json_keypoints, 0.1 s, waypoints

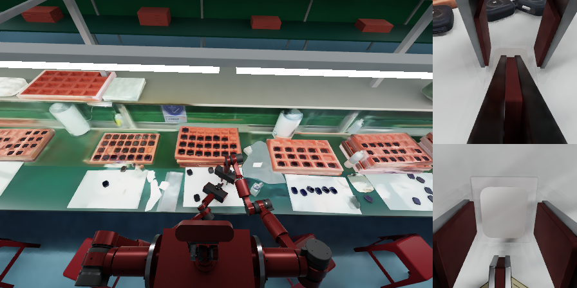R 550 -106 24, 0 0 -100, -53 -85 -1, 40. L 520 -84 30, 74 -46 -50, -53 -85 0, 0. Camera -77 -17 1269, 62 -2 -78, 1 -100 2
{"right": {"points": [549.9, -106.2, 144.2, 566.1, -80.3, 24.4, 534.2, -131.0, 24.1]}, "left": {"points": [431.7, -29.4, 90.2, 514.9, -92.6, 30.3, 525.4, -75.6, 30.2]}}

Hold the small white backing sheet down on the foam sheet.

{"right": {"points": [549.9, -105.0, 141.2, 565.5, -79.5, 21.3, 534.0, -129.7, 21.2]}, "left": {"points": [435.7, -31.4, 87.9, 518.2, -95.5, 27.9, 528.9, -78.6, 27.9]}}
